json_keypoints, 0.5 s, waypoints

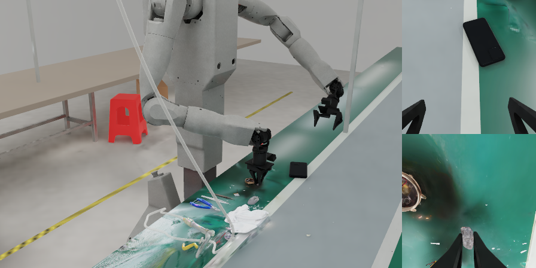R 354 -78 40, 0 0 -100, 100 -9 0, 12. L 456 403 175, 3 -71 -70, -100 -3 -1, 89. Base. Camera 1110 -1624 879, -53 78 -34, 83 56 0
{"right": {"points": [353.6, -77.9, 159.8, 337.9, -76.8, 39.7, 369.5, -79.6, 39.8]}, "left": {"points": [452.2, 488.4, 259.3, 400.9, 401.8, 174.2, 510.1, 404.9, 175.3]}, "base": [0.0, 0.0, 0.000]}

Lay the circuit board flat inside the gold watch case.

{"right": {"points": [293.7, -53.8, 176.7, 283.8, -52.3, 56.7, 303.7, -54.3, 56.7]}, "left": {"points": [451.9, 488.9, 258.3, 400.8, 401.2, 173.9, 510.7, 404.3, 175.7]}, "base": [0.0, 0.0, 0.001]}
